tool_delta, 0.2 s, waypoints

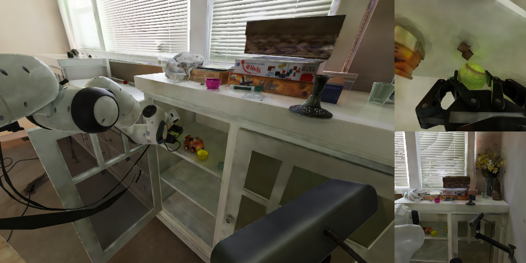R -122 478 924, 24 66 71, -95 1 32, 64. Camera 136, 1 46 89, 100 -3 0

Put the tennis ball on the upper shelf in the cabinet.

R510489511500500502460
